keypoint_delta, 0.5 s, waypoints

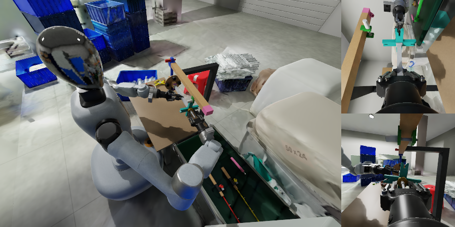R 136 687 610, -34 -1 94, 94 -5 34, 38. L 86 687 740, 98 9 -16, -9 100 -3, 18. Camera 1304, 0 76 65, 100 0 0

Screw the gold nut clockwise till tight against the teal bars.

R498500506534492512463508486 L500500502502482500499518499
